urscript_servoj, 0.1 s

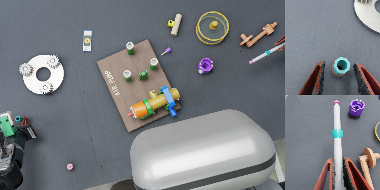R joints 21 112 -100 45 -78 -104, 359 -416 125, -19 71 -67, 97 23 -3, 9. L joints 7 100 -51 96 50 -96, 357 430 37, 70 2 -71, 3 -100 1, 35. Camera 166 75 1037, 17 -5 -98, -26 -96 0
servoj([0.3707, 1.9469, -1.7495, 0.7823, -1.3604, -1.8174]) # right
rq_move(229) # right
servoj([0.1185, 1.7413, -0.8939, 1.6817, 0.8698, -1.6744]) # left
rq_move(157) # left

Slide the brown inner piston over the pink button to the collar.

rq_move(255) # right
servoj([0.1170, 1.7558, -0.9040, 1.6785, 0.8794, -1.6782]) # left
rq_move(155) # left
